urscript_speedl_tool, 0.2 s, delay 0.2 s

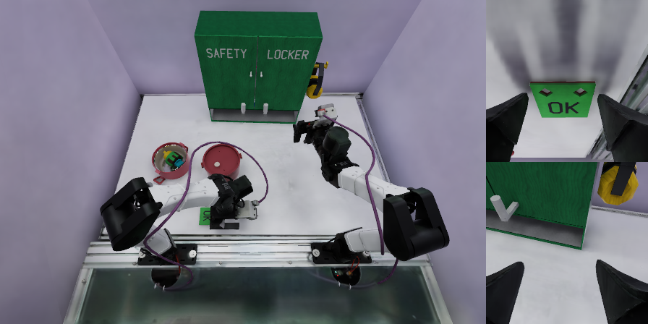R 230 653 533, -22 9 97, 97 -1 22, 81. L -101 829 239, 0 100 0, -1 0 -100, 80. Camera 850, 0 87 49, 100 0 0

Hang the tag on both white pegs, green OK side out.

speedl(in_tool([0.000, 0.000, 0.000, 0.00, 0.00, 0.00]), a=5) # right
rq_move(2) # right
speedl(in_tool([-0.002, 0.001, 0.016, 0.00, 0.00, 0.00]), a=5) # left
rq_move(0) # left
